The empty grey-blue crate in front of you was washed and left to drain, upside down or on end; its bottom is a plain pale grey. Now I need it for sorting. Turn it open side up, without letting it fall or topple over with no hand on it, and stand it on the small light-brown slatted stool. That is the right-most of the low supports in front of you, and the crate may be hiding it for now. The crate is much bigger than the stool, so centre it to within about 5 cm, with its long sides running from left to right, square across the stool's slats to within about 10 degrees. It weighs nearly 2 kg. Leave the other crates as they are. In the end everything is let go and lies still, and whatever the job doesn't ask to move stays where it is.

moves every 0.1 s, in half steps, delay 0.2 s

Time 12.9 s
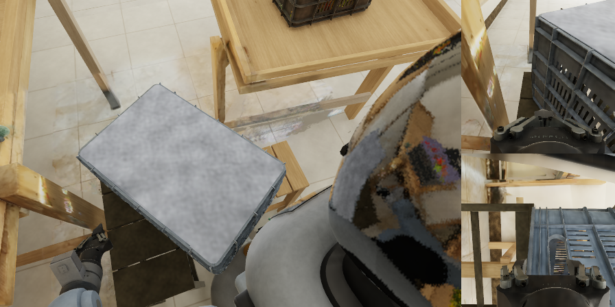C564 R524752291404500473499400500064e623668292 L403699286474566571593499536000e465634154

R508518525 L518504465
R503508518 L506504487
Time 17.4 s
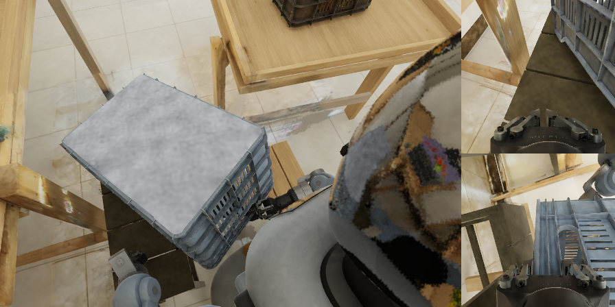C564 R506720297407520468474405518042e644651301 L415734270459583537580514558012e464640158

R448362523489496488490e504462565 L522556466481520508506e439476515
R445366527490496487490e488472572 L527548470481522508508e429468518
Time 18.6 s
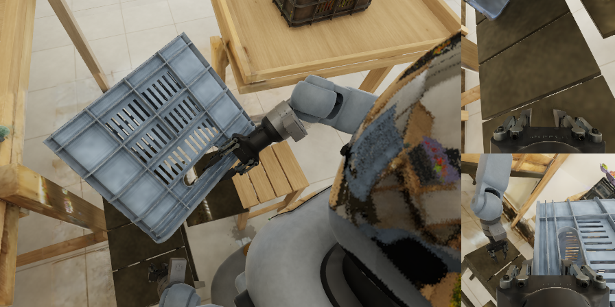C564 R486648306424549457435443550042e627644335 L433754264454580537587549502037e446638168

R506426461485496480490 L534494538508528522506e498520519
R495446478487496482490 L528492538508524522508e498520519
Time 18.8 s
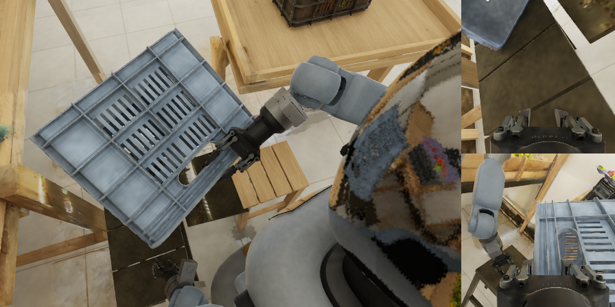C564 R486638303429552453430454555042e619643341 L436753268451575544582557494041e446640169

R483456492487494484490 L527492537509522520505
R487476497492496491490e474464533 L518498519507512511500
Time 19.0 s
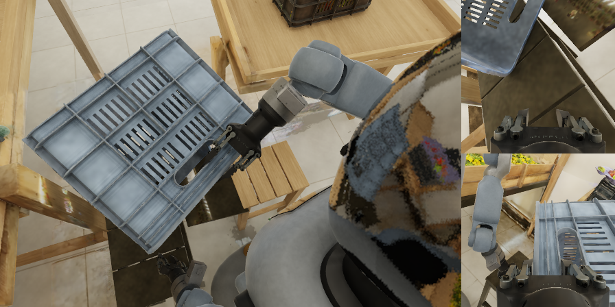C564 R486630300434555449426465557042e609640348 L439751273449568553574566486046e446642171

R498492493e502472517 L507504503
R505502494
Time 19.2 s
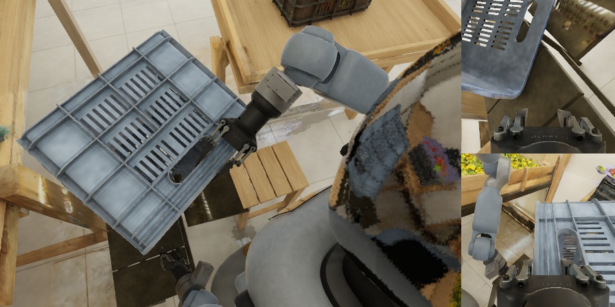C564 R484628300436556447425469558041e606638350 L441751275449564557570569485048e446643172

R505502491 L505500504
R505500491 L506500502
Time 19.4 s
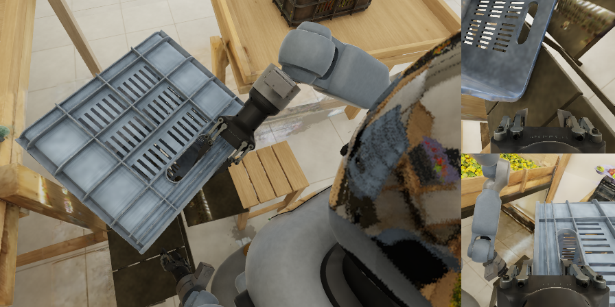C564 R484627301436556447425469558041e606635352 L441751275449564557570570485048e446644172

R505500491 L506500502
R503502493 L504500501
R503500493
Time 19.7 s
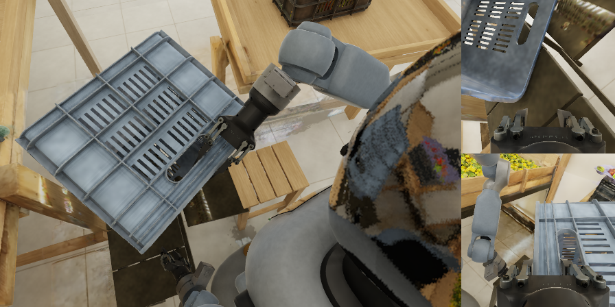C564 R484627301437556447424469558041e606635352 L441751276449564557570570485048e447644172

R502500494
R502500494
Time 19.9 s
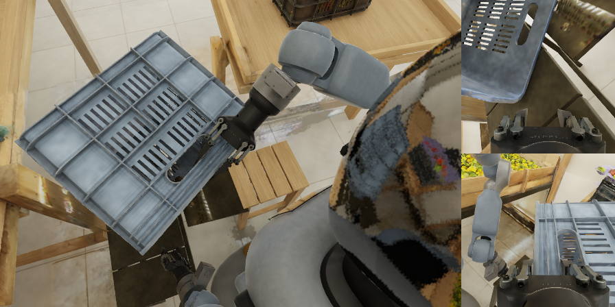C564 R484627300437556446424469557041e606635352 L441751276449564558570570485048e447644172

R503500497
hold
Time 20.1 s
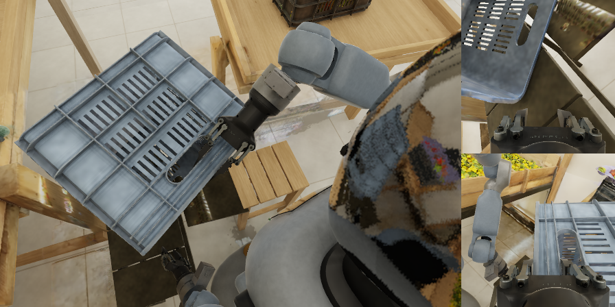C564 R484627300437556446424469557041e606635352 L441751276449564558570570485048e447644172

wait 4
R493492512497500495490 L504498508501506506500
R484482526493500489490 L507494516502510510500
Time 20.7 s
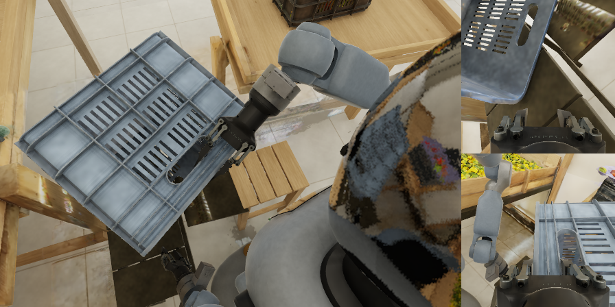C564 R484627300437556446424470557041e606635352 L441751276449564558570570485048e447644172

R462478541490502487490e463448537 L506494521506512512500
R445480553490504487490e455438540 L506492525507516516500
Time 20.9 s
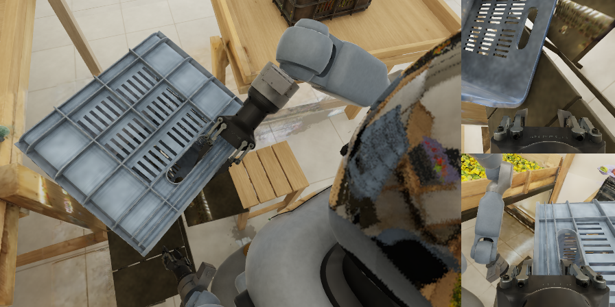C564 R484626300440557444422473557041e604634354 L442750277449562560568572483048e447644173

R429488563491504485490 L507494529508518519500
R420492564491504485490 L506492533509518520500
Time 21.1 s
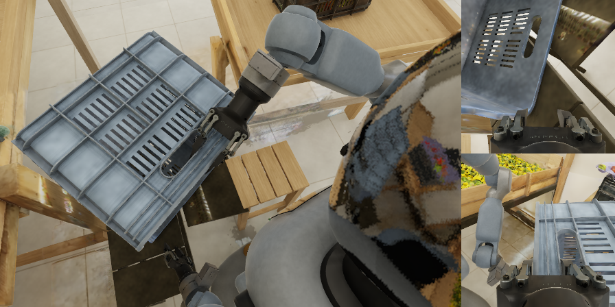C564 R480624303443557441421480558042e599629357 L444749280449558564563575482048e447645174

R418494560490504484490 L507490536511518522500
R420498561491504482490e430434523 L505490538510518523500
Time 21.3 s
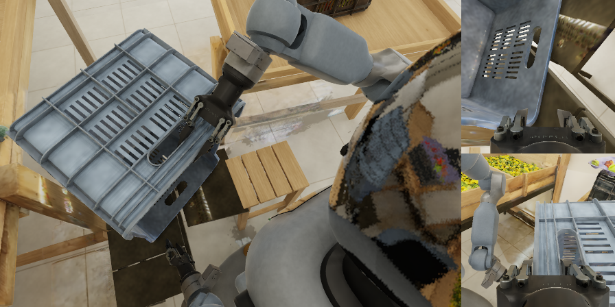C564 R473622309446558440420486558041e592624360 L445748283450552570556580480048e447647175

R425502558493502484490e440428521 L506492541510520523500
R431506557493502487490 L503490544511520524500
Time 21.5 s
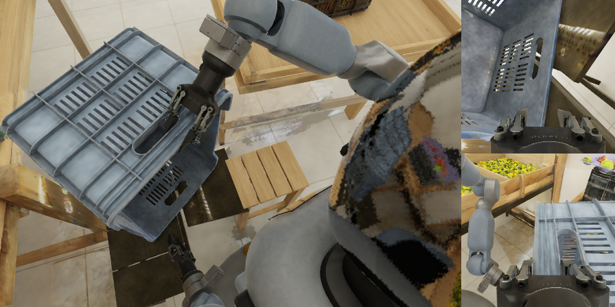C564 R466621314449559437419492559041e584620363 L446747287451545575548585480048e448649177

R433506551493504487490 L499492540511518522500e512522517
R431508547493506487490e436448503 L499494540509516520500e513522516
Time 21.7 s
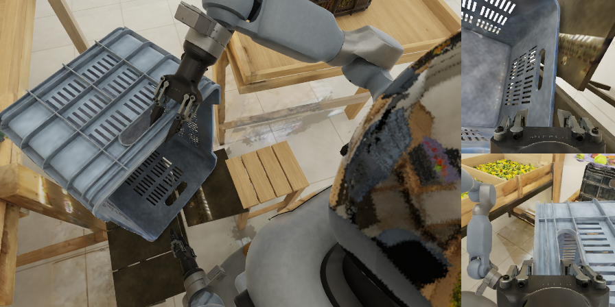C564 R457620320453559435419500558041e575612364 L448745293455535582536591481048e448652180

R429494540493508487490e436436500 L492498535506512518500
R427478536494510488490 L493498538506510515500
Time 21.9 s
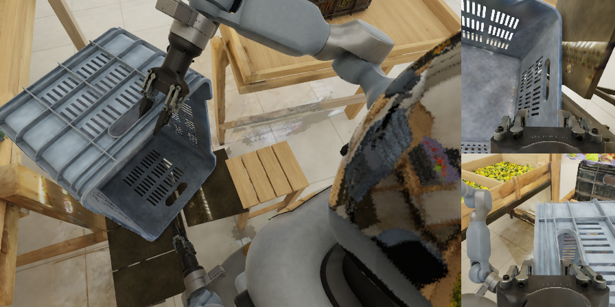C564 R452620323454559434419504559041e570609365 L448744296457530585531594482048e449653181

R423468538494514488490 L491498534506508512500
R416466543493518489490 L493498531507508511500
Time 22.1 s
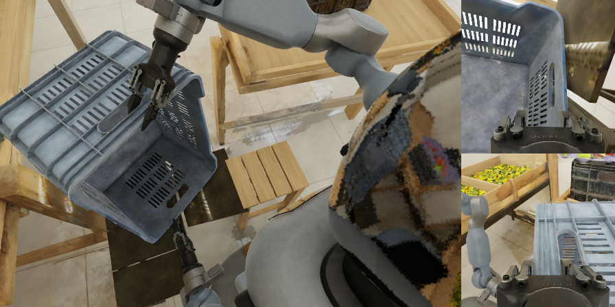C564 R446620325457560432420510560041e564603364 L448743300459526588524596483048e450655183

R422472545495518491490e438438481 L490500525504506508500
R428476548495518493490e445436479 L490502522502504507500
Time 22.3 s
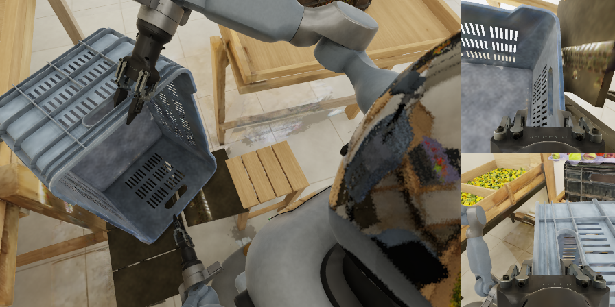C564 R439616327457559432423516562041e556598363 L448743304461522590520597485048e450657185

R440482549498514493490 L489502520
R447486550499512494490 L490502515e509508502
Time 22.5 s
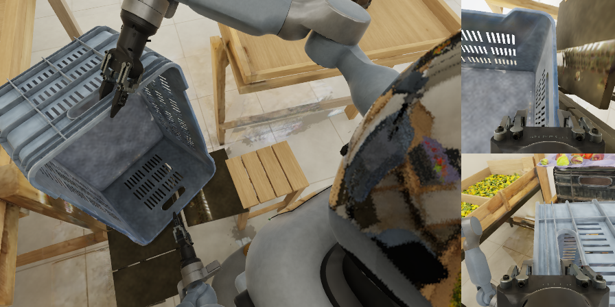C564 R432613329457559431426521564041e549592360 L448743306462520591517598486048e450658187

R466492539500510497490 L492502509e508504496
R483498527502508501490 L494502501
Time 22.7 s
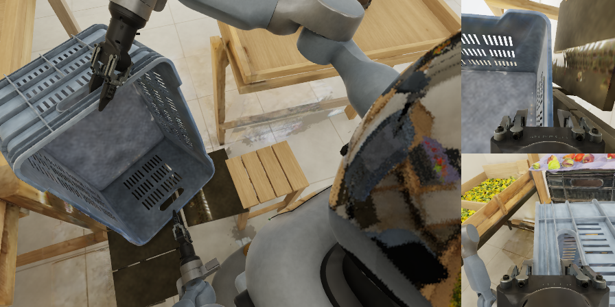C564 R427611332457558431429524566041e544588358 L447743308463519591516598486048e450658188

R492502522504506501490e506488502 L497504497
R492502519504506501490e506488502 L496502499
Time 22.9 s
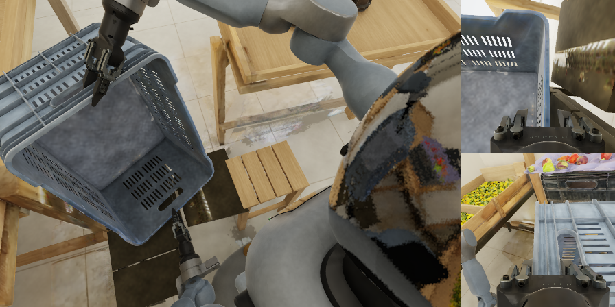C564 R424611333457558431430526566041e541586356 L447743309463518591516598487048e451659188

R493502518504506501490 L496502499
R493502518504506501490 L496502499
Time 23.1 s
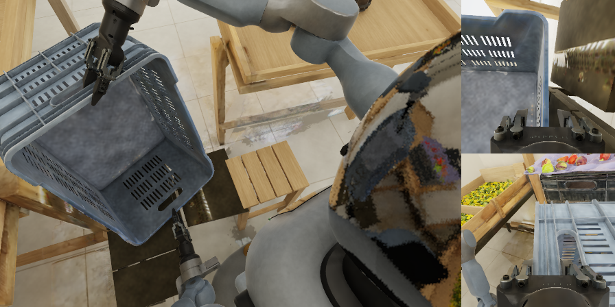C564 R424611333456558431430526566041e541586356 L447743309463518591516598487048e451659188

R496504517
R497504516
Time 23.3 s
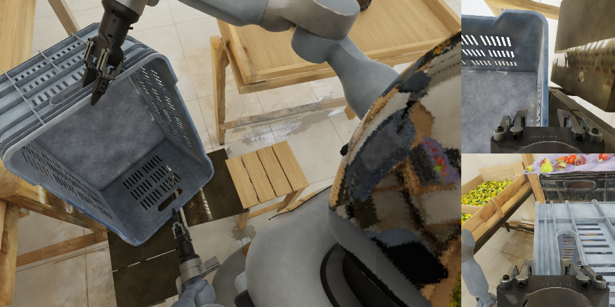C564 R424610334456558432430525567041e541585356 L446743309463519591516598487048e451659188

R497504513
R498504512
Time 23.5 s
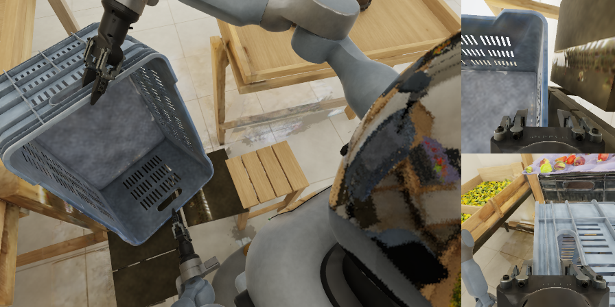C564 R424610334455558432430525567041e541585356 L446743309463519591516598486048e451659188

R499506507
R501506506
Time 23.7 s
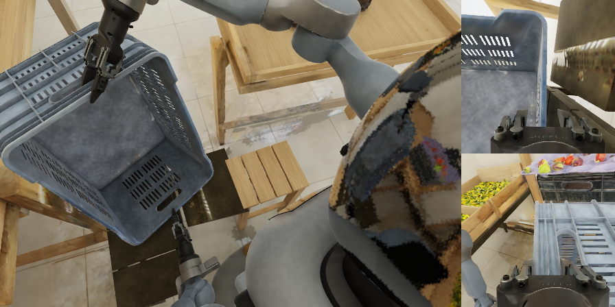C564 R424610335455559433431525568041e541585356 L446743309463519591516598486048e451659188

R500506503
R500506503
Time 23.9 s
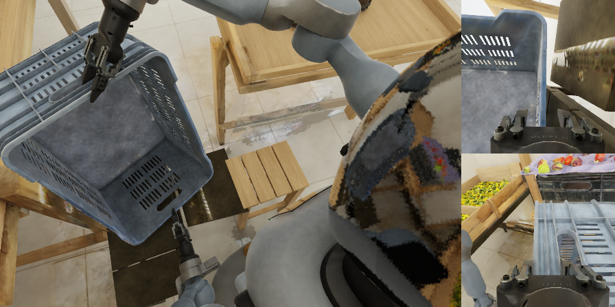C564 R423610335454559433431524568041e542585356 L446743309463519591516598486048e451659188

R499506502
R499506502
R499506502
R500506500
R500506500
R500506500
R500506500
R500506500 L491504518499502502495
R500506500 L481506536499502502495
R500506500 L474502551500502503500
R500506500 L477504554499504502500
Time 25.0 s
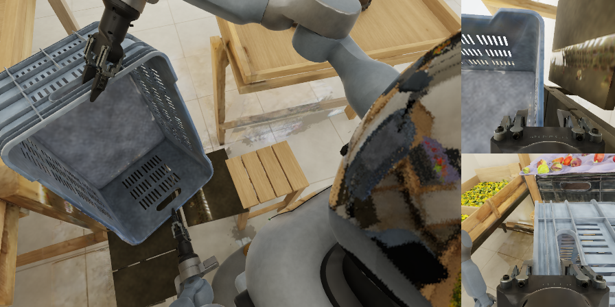C564 R423610335454559433431524568041e542585356 L445744310463520591515598485046e450659189

R500506500 L480504548
R500506500 L483504543
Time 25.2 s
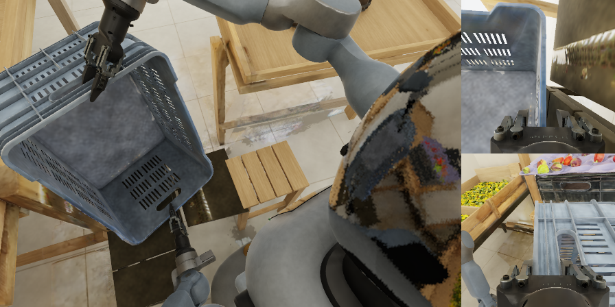C564 R423610335454559433431524568041e542585356 L442745315464520591515598484044e449660192

R500506500 L492506535502500501460e513516518
R500506500 L493504531502500501460e514516514
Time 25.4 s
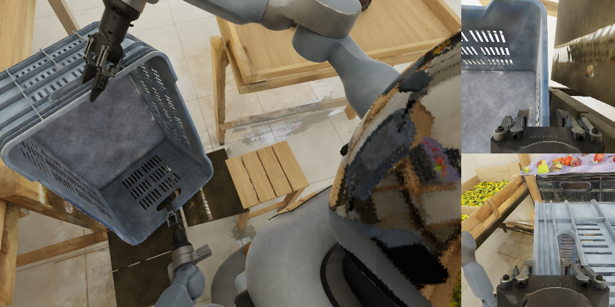C564 R423610335454559433431524568041e542585356 L440745320465520591514598484044e449661194

R500506500 L495504516500500500467
R500506500 L497500507500500500486
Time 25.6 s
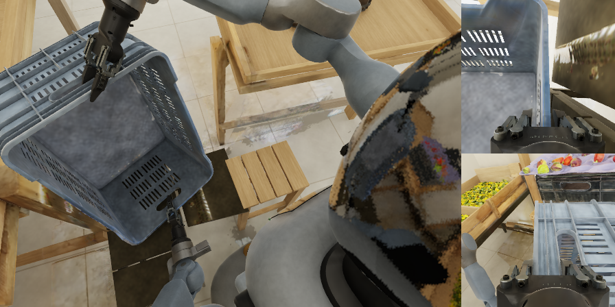C564 R423610335454559433431524568041e542585356 L439746323465520592514598484024e450663196

R500506500 L498496506500500500491
R500506500 L499498504500500500491
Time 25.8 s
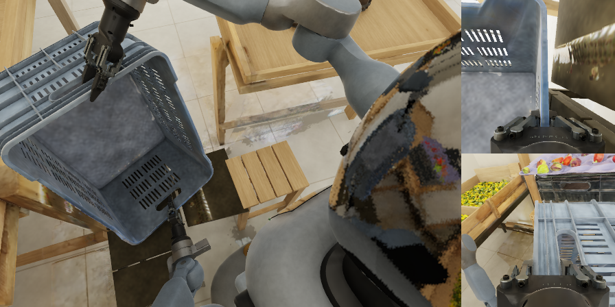C564 R423610336454559433431524569041e542585356 L439746324465520592514598484010e451663197

R501506498 L499498504500500500491
R501506498 L499498504
R501506498 L499498504
R500506497 L499498504
R500506497 L500496503
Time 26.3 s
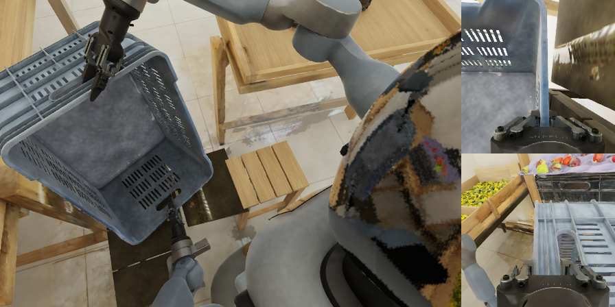C564 R423610336454559434432524569041e542585356 L439746324465520591514598484010e450663197

R500506497 L500496503
R500506497
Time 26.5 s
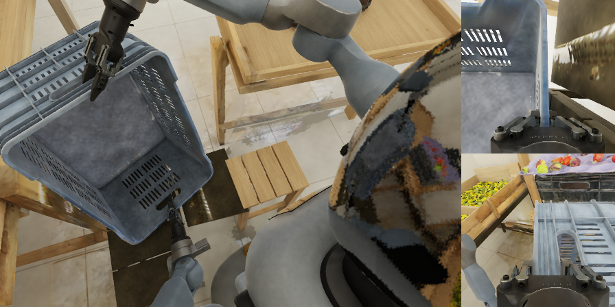C564 R423610336454559434432524569041e542585357 L439746324465520591514598484010e450663197

R501506496
R501506496
R501506496
R506496489500508503490 L494490498503510503491
R511486483501520506490 L489480494505518504491
R524470483497524507490 L489468491503526505491
R532458480497524507490 L491458492503530505491
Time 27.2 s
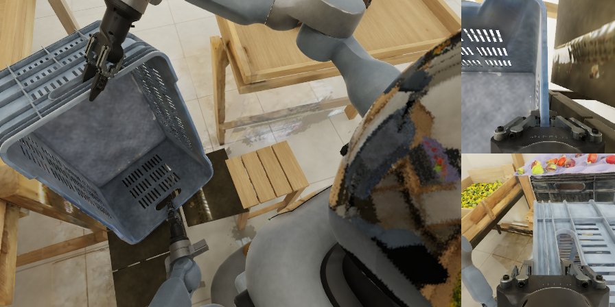C564 R423610337449559437436523574042e547585359 L438746323469520593513598483010e448661196

R532444480497530507490e605410513 L488444493502536504491
R527434476495532506490 L488434496500538503491
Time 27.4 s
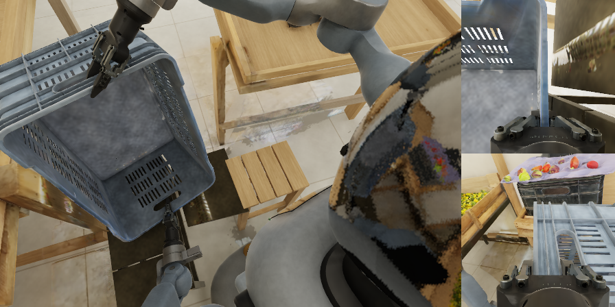C564 R426608340438556446449523583042e560580363 L438744321481520596509598481009e442656194

R526428477493534505490 L489428494500540500491
R522428479492536504490e568432488 L495426493500540497491
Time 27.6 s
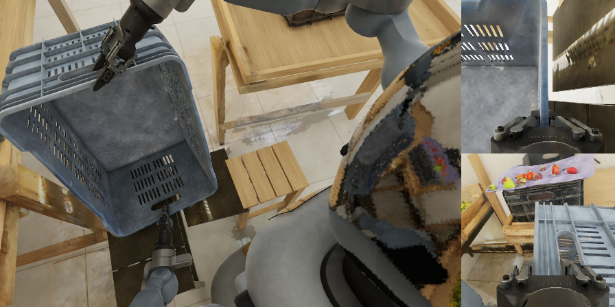C564 R427605342431556454459523588041e568575364 L437741319492522597507597478009e437651193

R524428473490536502490e559440484 L498426490498540499491
R522426466492536501490 L500424487500540497491
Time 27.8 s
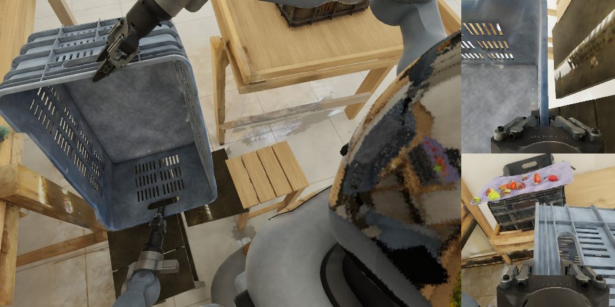C564 R430600345423555468479526594041e578567363 L437734316511525596504597474009e429641192

R525426440493536502490 L498426470501536498491e473444486
R528424417495536503490 L497428459503532500491e481446479
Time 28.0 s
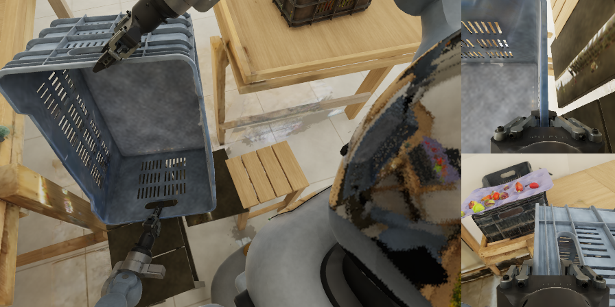C564 R432597346420555477492528596041e583563362 L437730314522527594501596472010e426636191

R541430415488532506490e539436467 L491426431497524503491
R549438426481530508490e546456475 L488424410491518508491
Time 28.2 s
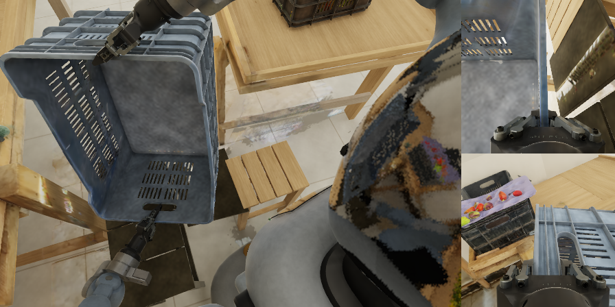C564 R435592344418556491509529595041e587558360 L437725309534529589497595470010e423629190

R568470480471524510490 L490428407477514512491
R579494523465516515490 L499436415469512513491
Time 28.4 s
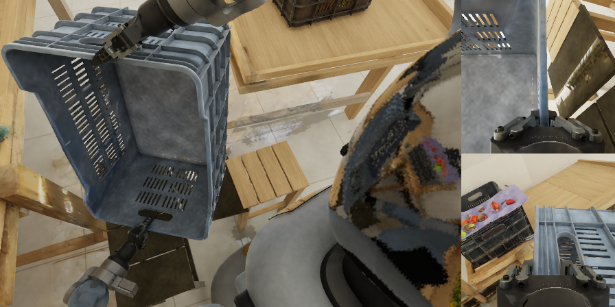C564 R440587340416555500523535591041e592553358 L435719300540533585492594467010e421620186

R584518555460516521490e615610513 L501434432469512516491
R584532555460514521490e616626503 L501440439467512515491
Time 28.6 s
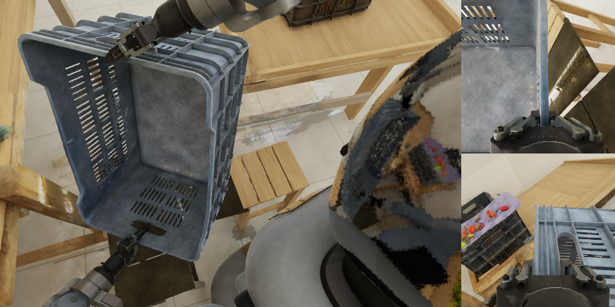C564 R448587341415553502530545584041e600556358 L433714289541545579484589457010e419604182

R585544548458512523490 L500444449469512516491
R583546541463512524490 L497446459471512517491
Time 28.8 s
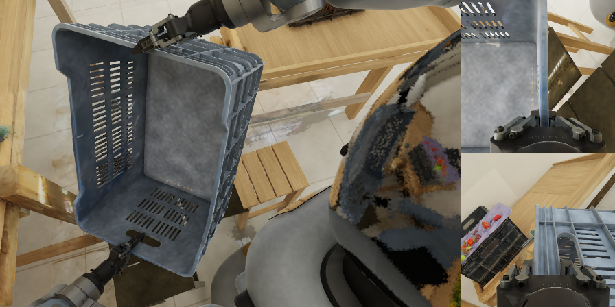C564 R458592350413549502534558575041e612567358 L431709281541558570477581446010e419590180

R579558533464512525490 L499450463471512517491
R577566529464512525490e596576439 L500452464471512517491e519408515
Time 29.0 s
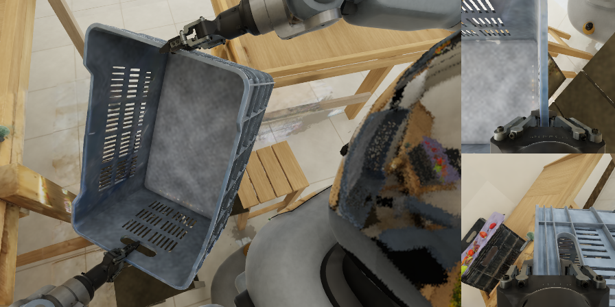C564 R468600357410543500534569564041e625578355 L430704274539570560469572437010e421578179

R575574519466510524490e584564434 L501456467473512517491e517412524
R572576509467510525490 L505460468473512517491
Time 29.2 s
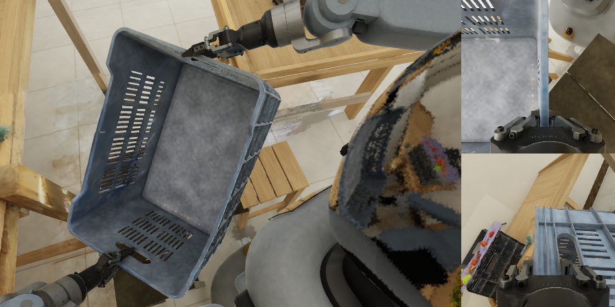C564 R477610362407537501532579552041e636586349 L428700270535579550462561431010e423569180

R570582502469510526490 L504464473475512518491
R567586497470512525490 L503466477475512518491
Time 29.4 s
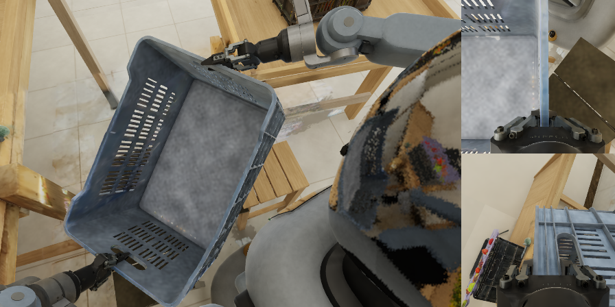C564 R485621365405531501529587541041e644592342 L427696266531586540455550426010e425561182

R563588492470512525490 L504468483475512518491e513436544
R561588488473512524490 L504468485478514518491e513434554
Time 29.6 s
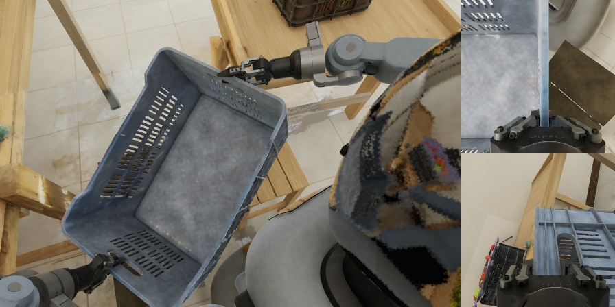C564 R494632366403525503524592530041e650594336 L426693262525592530449539423010e427554184

R561590482474514526490 L505472494479516519491
R562592478474514526490 L507476498481516521491
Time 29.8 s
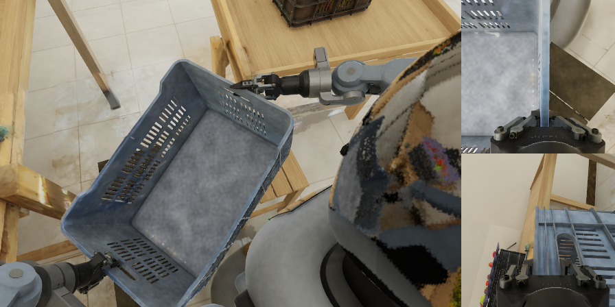C564 R501644366402518505519596519041e653594333 L425689260518596520443527422010e429548188

R567588477478516524490 L509482518484520520491
R573582479481520523490e497538500 L510486532486522520491e490474566
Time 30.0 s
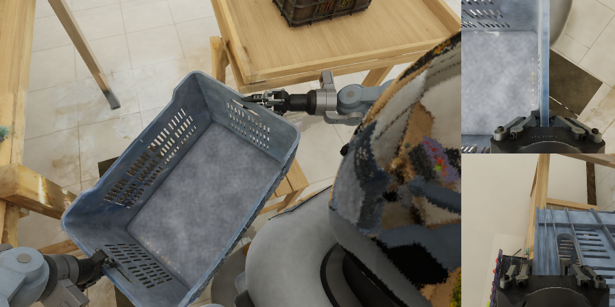C564 R509656364401512510513599510041e653595332 L424686259511599512437516424010e429544192

R591564489486524520490e506532489 L523494564493524518491e479488581
R606550496491526518490 L533502586496528515491
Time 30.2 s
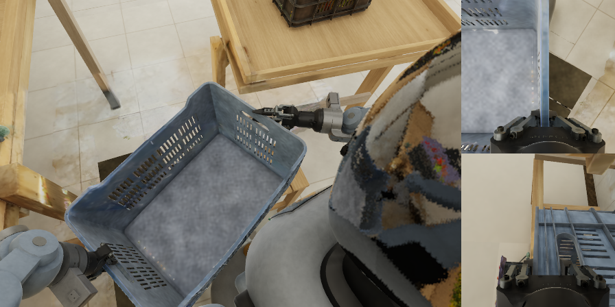C564 R518668362401507516507600502041e653598333 L424685261504600506431507427010e429542197

R616520516497526513490 L553510610502528507491
R617498530501524511490 L563512623505528504491
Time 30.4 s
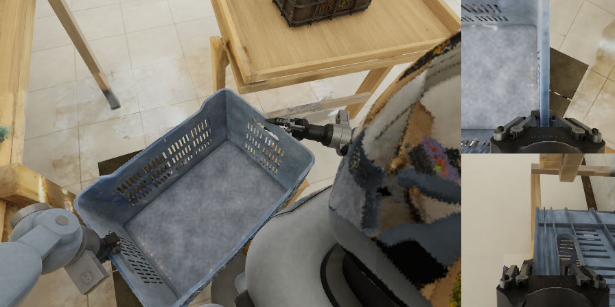C564 R532678361404502527501600496041e654600331 L427684271496600503424499435010e425541209

R618484539504522508490 L576512623503524500491
R614480540505520507490 L582512618500522497491
